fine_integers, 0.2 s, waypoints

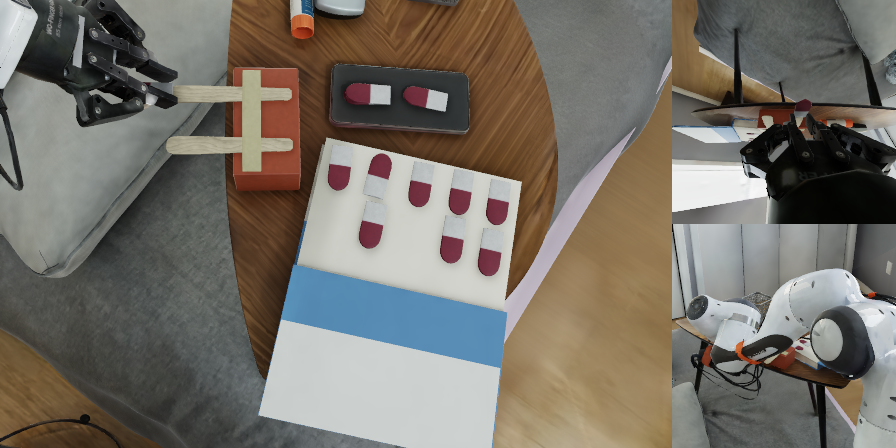R 586 -286 48, 11 -61 -79, 99 16 1, 25. Camera 299 -480 629, 27 0 -96, 10 -99 3
58629,-28578,4847,16756,19539,-5626,2452

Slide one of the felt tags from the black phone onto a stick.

58601,-28843,4838,16696,19471,-5731,0
